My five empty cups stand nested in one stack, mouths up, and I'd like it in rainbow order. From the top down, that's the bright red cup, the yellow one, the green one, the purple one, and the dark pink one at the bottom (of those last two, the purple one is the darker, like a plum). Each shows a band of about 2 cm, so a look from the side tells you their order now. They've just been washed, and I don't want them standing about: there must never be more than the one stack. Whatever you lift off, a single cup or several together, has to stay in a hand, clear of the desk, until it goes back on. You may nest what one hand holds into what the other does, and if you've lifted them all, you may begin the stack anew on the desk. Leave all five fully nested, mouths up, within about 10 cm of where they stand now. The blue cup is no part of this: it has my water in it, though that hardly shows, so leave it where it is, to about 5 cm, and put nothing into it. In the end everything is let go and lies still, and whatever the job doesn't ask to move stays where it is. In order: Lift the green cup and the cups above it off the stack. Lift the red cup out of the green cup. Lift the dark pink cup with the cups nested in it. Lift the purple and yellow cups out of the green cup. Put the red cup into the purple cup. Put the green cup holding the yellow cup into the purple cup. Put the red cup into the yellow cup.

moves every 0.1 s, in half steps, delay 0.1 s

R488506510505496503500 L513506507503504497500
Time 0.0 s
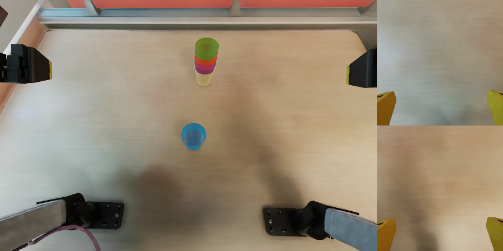C566 R590571306499589546600500502093 L415570309501587549600500497093

R477512520510492505500 L524514516507508496500
R450524541522484510500 L552530534518516490500
R422526560536476516500 L579534551531524484500
R395526585553468523500 L608534571545534476500
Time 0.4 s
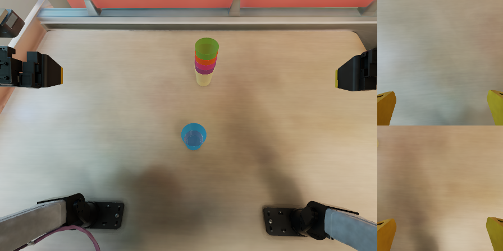C566 R585578309494588547600503508093 L420579311506588547600497491093

R384522605568464529500 L624528589558540470500
R370520622578458534500 L640528607568546464500
R365512632586454540500 L649526617575550458500
R361498638593450542500 L655516621580554454500
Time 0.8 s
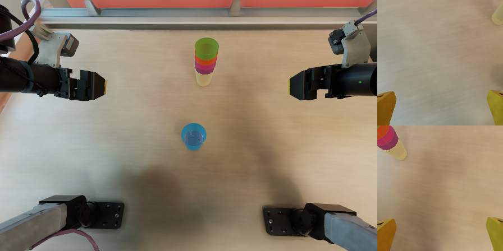C566 R567593321472574562595512529093 L439595321529577557594487469093

R361484638598448545500 L659504627586558452500
R363478633597448543500 L659500627588560452500
R366478621597446543500 L656500617587562450500
R373470604592448540500 L650488604588560452500
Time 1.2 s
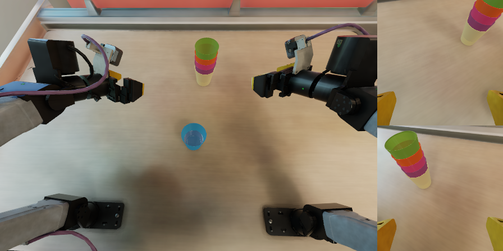C566 R552601336451549572586515549093 L457606334554556564582482446093

R379466590590450539500 L646482593588560452500
R396458568580458534500 L637476577582558455500
R412452548570464529500 L623472560577554459500
R438434530555476521500 L601450548566542465500
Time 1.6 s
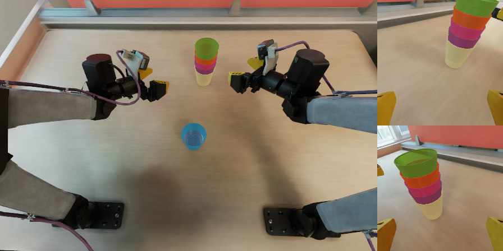C566 R536611351430520569572511569093 L477621350578526557562484423093

R457418524545484515500 L578430536560532471500
R473422513535490510500 L555426521546522479500
R479448507521492508500 L541448510531514486500
R484472503513494507500 L527468500519510492500
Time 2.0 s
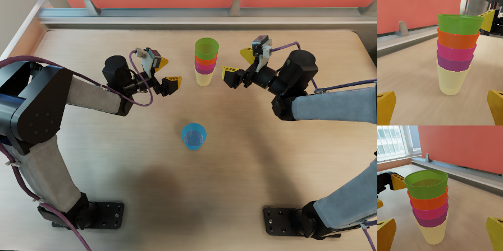C566 R533603354427506568568502573093 L486615355585506552552495415093

R486478502508494506500 L521480500513508494500
R486482502508494504500 L516486499509508495500
R486484502508494504500 L515488500507506496500
R488486502507494502500 L515488500507506496500
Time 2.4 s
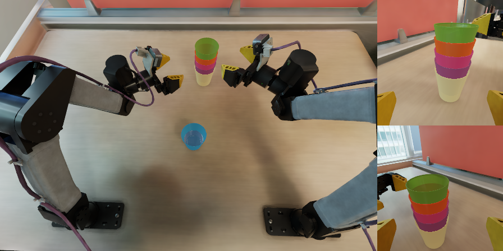C566 R532602354426503567567502574093 L486614355586504552552497414093

R492488500505496503500 L515488500507506496500
R496492499 L512490498505506496500
L508494498
L504496499
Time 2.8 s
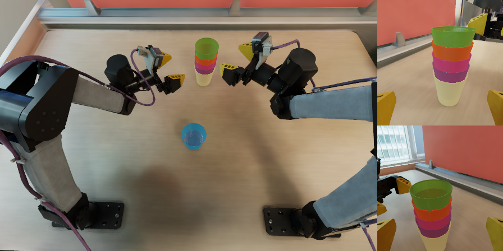C566 R531600354425501566566501575093 L488613355587502549549498413093

hold
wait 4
R497502497
R494500494
R477498499
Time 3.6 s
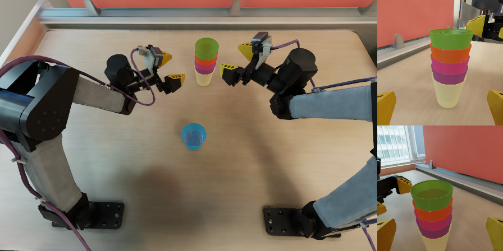C566 R530601354424501565566501576093 L488612355587501549549499413093

R464498507
R448496529
R442498549497506499500
R446508563493510498500
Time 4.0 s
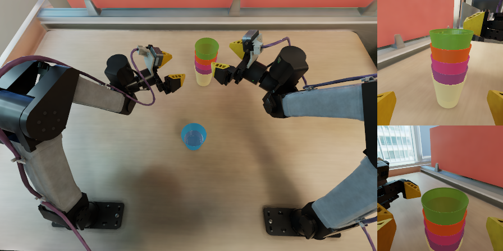C566 R520598355421498562562498579093 L488612355587501549549499413093

R453516563491512497500
R464524553489512497500
R474526546488512495500
R489526531488510495500
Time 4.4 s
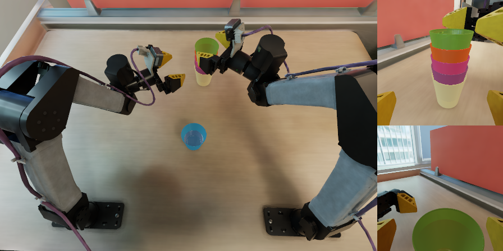C566 R511597363422497562562499578093 L488612355587501549549499413093

R498522521491510497500
R507520515491510497500
R508520512492508496500
R507518510493508498500
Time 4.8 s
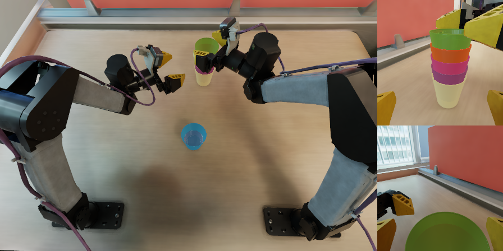C566 R510598365423499563563499577093 L488612355587501549549499413093

R507516510493508498500
R507516510493508498500
R507514508495506497500
R504510505
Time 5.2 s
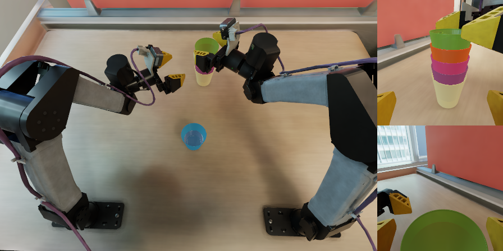C566 R511599365424500565565500576093 L488612355587501549549499413093

R503506501
hold
hold
hold
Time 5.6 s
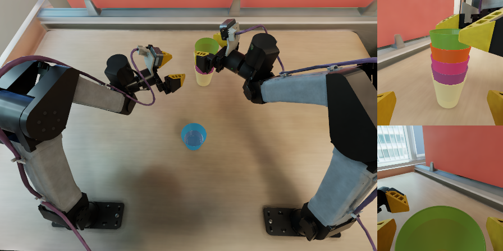C566 R511600366425502566566501575093 L488612355587501549549499413093

R500498500500500500475
R500498500500498500475
R500498500500500500487
hold
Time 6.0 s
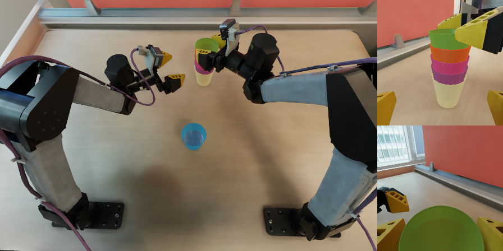C566 R511600366425502566566501575072 L488612355587501549549499413093

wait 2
R499496498500498500507
R499496498
R500462500
R500428500
R501386497 L503498495
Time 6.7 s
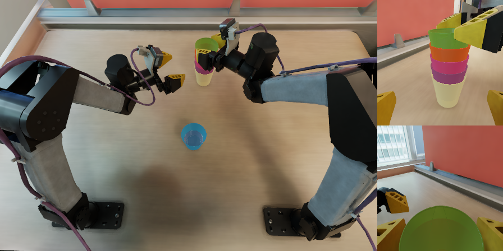C566 R511600367425504566566502575072 L488612355587501549549498413093

R502344493 L505498490
R513340496509502503500 L525494494
R525366499509504503500 L543492497
R561426514504512501500 L569488520
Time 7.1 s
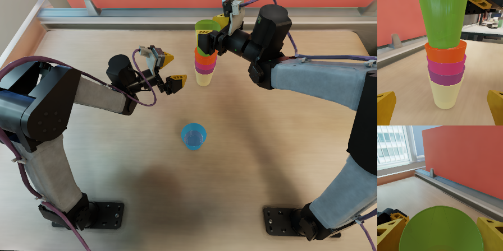C566 R510580367425501566566501575072 L492612354588501547547498412093

R589470531500518500500 L585486543
R624488543500526500500 L585494559500492500500
R640486546504528501500 L579506559494490502500
R624508535506524500500 L558516551493490504500
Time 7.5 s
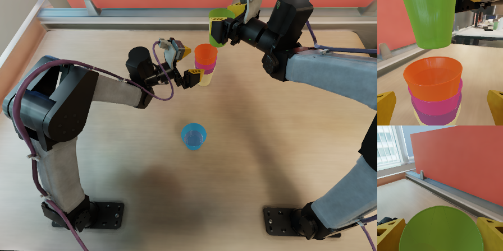C566 R526580374433504574574502567072 L508609359590499544544501410093

R603534522506520500500 L543516543493490504500
R561550508506512500500 L522516529495490504500
R530558501506506500500 L509514522494490502500
R512540498506502500500 L500512515496492501500
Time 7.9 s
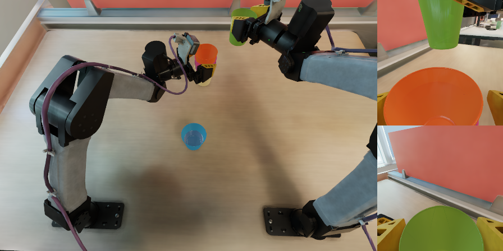C566 R539587378440505580580503560072 L515610364589501546546499411093

R510516497509500501500 L497506511498492501500
R509494495511500501500 L495502510500494500500
R507490496511500501500 L496500508
R509496495509502501500 L496500508
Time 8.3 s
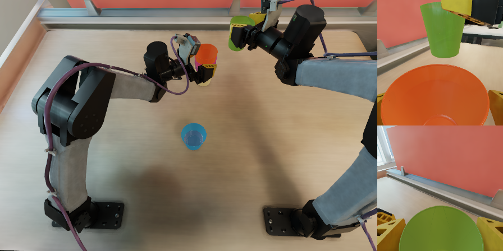C566 R538589378440504580580503560072 L515611364589502546546498411093

R509498495508502500500 L496500508
R508498498506500500500 L496500508
R508498500 L497500505
R506498500 L499500504
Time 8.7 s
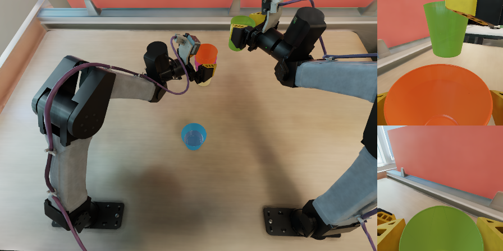C566 R539589377440502580580501560072 L515611365588502548548498412093

hold
R497506499
R497506499
R497506499
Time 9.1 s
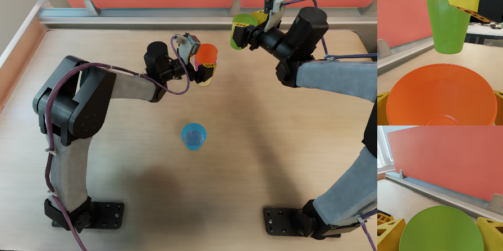C566 R540588378441501580580501559072 L515611365588502548548498412093

R497506499
R497506499
R497504499
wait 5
L499500498500500500476
L499500498500500500476
L497500499500500500487
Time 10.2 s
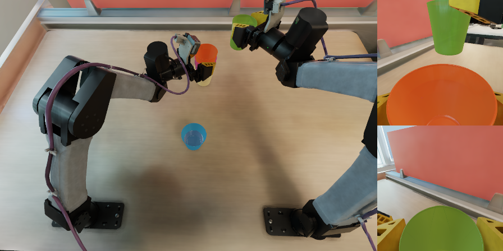C566 R540588377440501580580501560072 L515611365588502548548498412074

L499500498
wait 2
L499498498500500500506
L499496498
L499462498
L499428498
L499386498
L499344498
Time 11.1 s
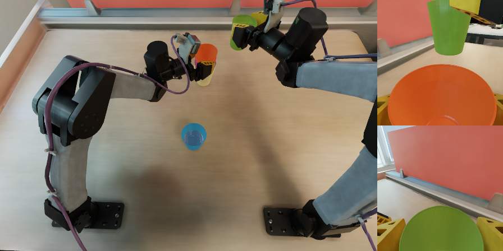C566 R540589377440501580580501560072 L515611365587505548548496413074

L489332505508498498500
L478344511511496495500
R475500493500496500500 L444392528508488498500
R449498484500490500500 L416438545502482499500
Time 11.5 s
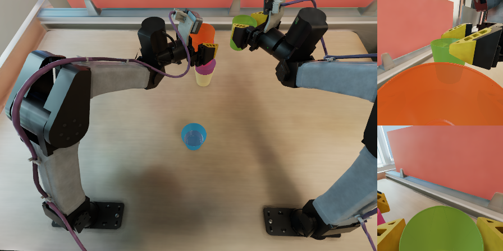C566 R540589377440502580580501560072 L515592367587502549549498413071

R411498469500482500500 L381464562500476500500
R375498455500474500500 L363464570504472499500
R369498449500474500500 L379472556506476498500
R379496448500476500500 L402486541506480498500
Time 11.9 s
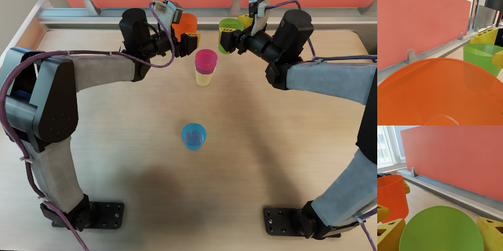C566 R523589371431502572572501569072 L495594378579504561561497421071

R417514463500484500500 L441496518506488498500
R448532474503490501500 L468504506506494498500
R478564490 L487504498506498498500
R491586499 L491500499506498498500
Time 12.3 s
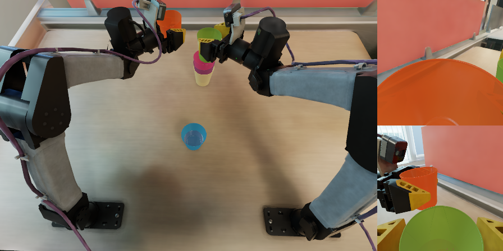C566 R512595366425504566566503575072 L488594381576503564565497424071

R494582500507500502500 L493498498
R496564499511500503500 L493502498
R496528499514500506500 L491504499
R498538501507502502500 L491504499
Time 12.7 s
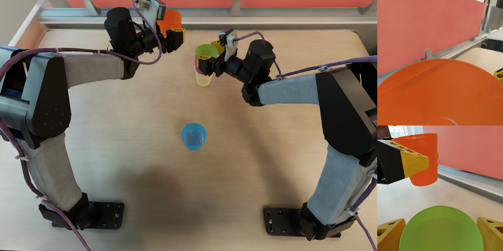C566 R511606366424501565565501576072 L488594381576502564565498424071

R500538500 L494502500
R500538500493502498500 L496498499
R502540499491502497500
R503540501491502497500
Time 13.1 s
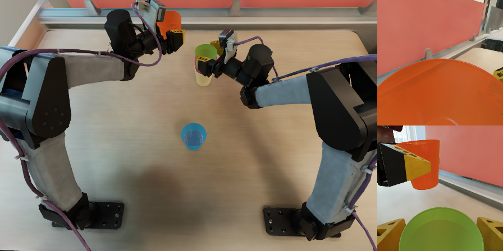C566 R511606366424497565565499576072 L488594380576502565565499424071

R503540501491504497500
R503540501491504497500
R503540501489504497500
R503538501488504495500
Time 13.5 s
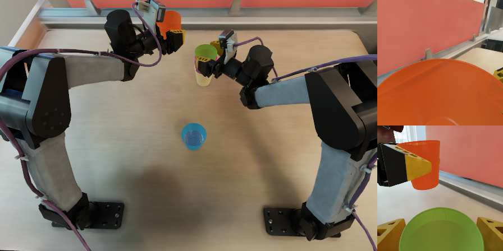C566 R511606365424496565565498576072 L488594380576501565565499424071

R503538501486504496500
R503538501486502496500
R503520501486504496521
R503502501486502496521
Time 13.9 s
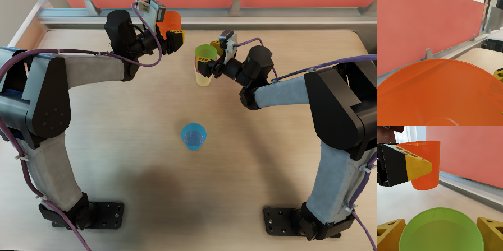C566 R511607365424498565565499576080 L488594380576501565565499424071

R501506502491502497512
R500482506505502503500
R498470507514502504500
R498472507514502506500
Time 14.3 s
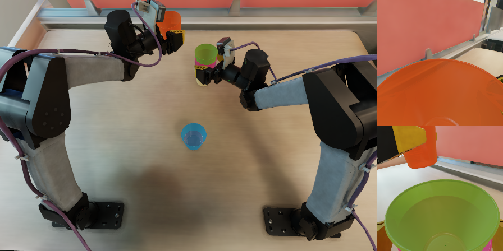C566 R511616365425509565566505575092 L488594380576501565565499424071

R498458507517500507500
R498444507521500508500
R496434508523500507500
R496430508523500507500
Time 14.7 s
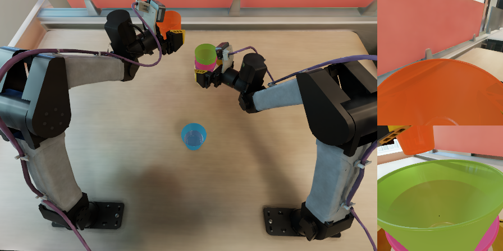C566 R511620365425511565566507575092 L488594380576501565565499424071

R496430508523500507500
R496430508523500507500
R496432508523500507500
R497436505521500508500
R497444505517500507500
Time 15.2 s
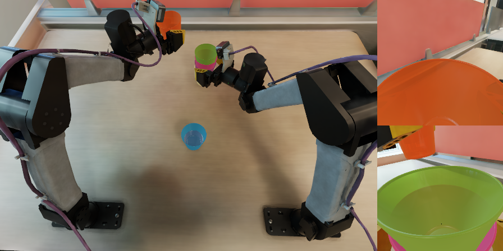C566 R511617365425507565566504575092 L488594380576501565565499424071

R497454505512500505500
R497462505509500503500
R499468503507500502500
R499476503
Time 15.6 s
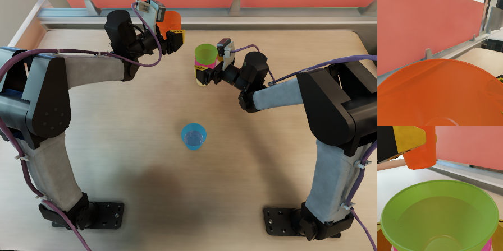C566 R511614366425503566566502575092 L488594380576501565565499424071

R500486500
R498496501
R500504500
R500506500
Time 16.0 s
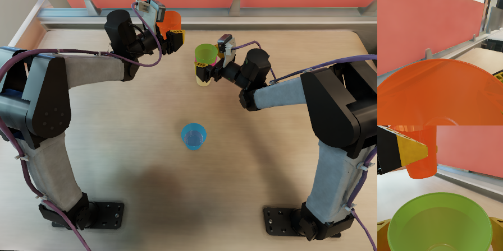C566 R511611366425501566566501575092 L488594380576501565565499424071

R500506500
R500506500
R500506500
R500506500
R500506500
R500506500
R500506500
R500506500
R500506500497500499477
R500506500497500499477
R500506500498500501487
R500506500498500501495
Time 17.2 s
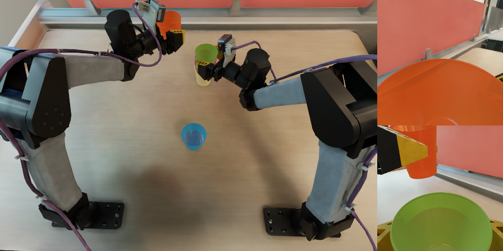C566 R511611366425501566566501575074 L488594380576501565565499424071

R500504500498500501495
R500506500
R500504500498500501506
R500504500
R500502500
hold
R500468500
R500434500
R499390498
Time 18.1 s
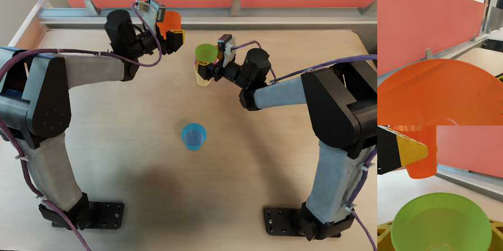C566 R511611366425503566566502575073 L488594380576502565565499424071

R500350500
R510362505505502503500
R520398511503504501500
R556460526496512499500 L526500490500506500500
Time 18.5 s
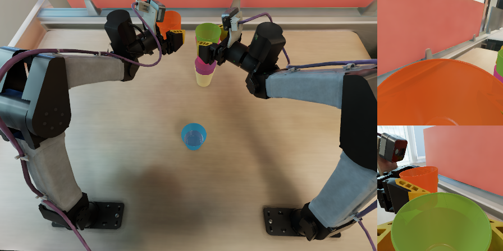C566 R511588366425498566566499575073 L488594380576502565565498424071

R588502542491518499500 L553500481500510500500
R624516554494526500500 L595500462500518500500
R641512557498530501500 L633500444500526500500
R625532545502526499500 L649498433500530500500
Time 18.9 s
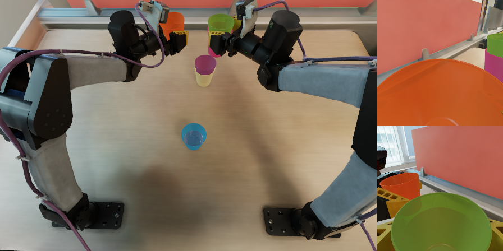C566 R523589372431502572572501569073 L494595378578502562562498422071

R602558533502522499500 L641496435502528499500
R562574518501512502500 L600510456502520499500
R534590508500506500500 L566526475502512499500
R516572503 L537558493
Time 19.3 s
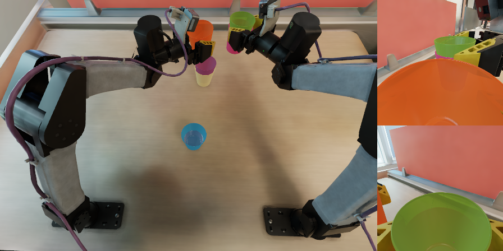C566 R538595377439503580580501561073 L515594366587502549549498413071

R513544500 L524582503
R513518500 L516592505
R513514500505502503500 L515590502
R513518500 L513568496
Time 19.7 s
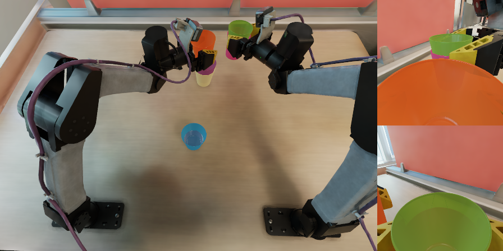C566 R538598377439503580580501561073 L516605367587504549549497413071

R513522500 L513548496508502498500
R511522501 L513530496508502498500
R509520501 L511522496508502498500
R504510501 L513522496506502498500
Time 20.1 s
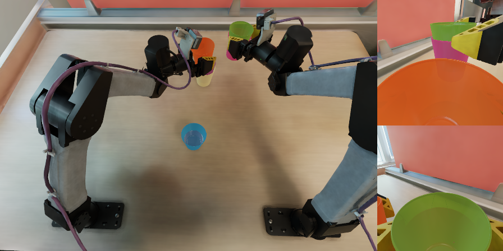C566 R539600377440502580580501560073 L516608367587503549549497413071

L513524496
L513528496
L511528496
L511526495
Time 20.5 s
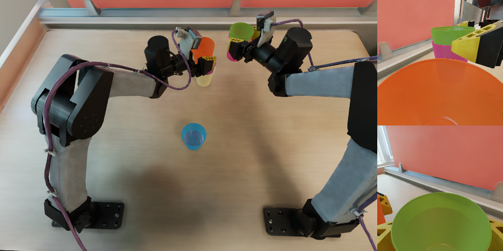C566 R540600377440501580580501560073 L516610367587502549549498413071

L509512495
L507498496
hold
hold
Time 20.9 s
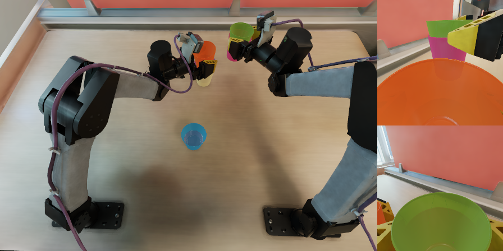C566 R540600377440501580580501560073 L517611366588502548548498412071

hold
hold
L500504500500500500523
L500504500500500500523
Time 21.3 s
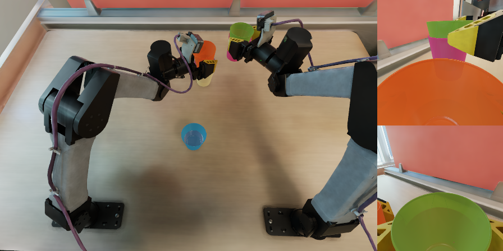C566 R540600377440501580580501560073 L517611366587501548548499413080

L495522497500500500513
L492540496
L487556493
L485564492
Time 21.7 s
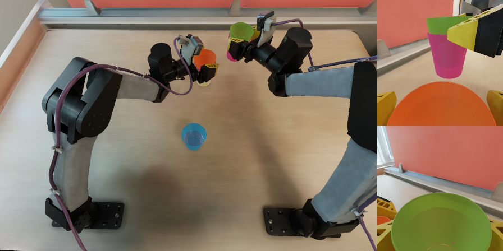C566 R540600377440501580580501560073 L517615366587501548548499413092

L486548494
L485528498
L488506502
L490498501
